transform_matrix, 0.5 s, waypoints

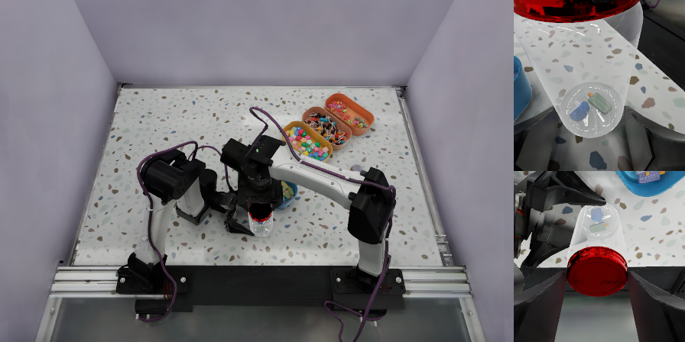R 180 1 141, 13 -1 -99, 1 -100 2, 64. L 174 13 22, -41 -91 -2, -91 41 -1, 70. Camera -170 11 974, 48 0 -88, 0 -100 0
right matrix: 0.991 0.014 0.130 0.180 0.016 -1.000 -0.015 0.001 0.130 0.017 -0.991 0.141; gripper: 0.064
left matrix: -0.017 -0.910 -0.414 0.174 -0.014 0.414 -0.910 0.013 1.000 -0.009 -0.019 0.022; gripper: 0.070

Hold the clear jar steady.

right matrix: 0.989 0.007 0.150 0.181 0.008 -1.000 -0.009 0.002 0.150 0.010 -0.989 0.141; gripper: 0.085
left matrix: -0.010 -0.934 -0.356 0.176 -0.032 0.356 -0.934 0.021 0.999 0.002 -0.033 0.025; gripper: 0.087
